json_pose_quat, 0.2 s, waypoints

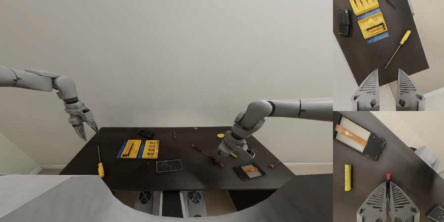R 115 -300 21, 10 9 -99, -63 78 1, 9. L 213 520 149, 0 0 -100, -93 36 0, 69. Base. Camera -239 23 592, 86 0 -50, 0 -100 0
{"right": {"position": [0.115, -0.300, 0.021], "rotation": [0.063, -0.331, 0.941, 0.028], "gripper": 0.009}, "left": {"position": [0.213, 0.520, 0.149], "rotation": [0.002, -0.567, 0.824, 0.000], "gripper": 0.069}, "base": [0.000, 0.000, 0.000]}

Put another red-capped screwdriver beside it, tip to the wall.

{"right": {"position": [0.115, -0.300, 0.022], "gripper": 0.003}}
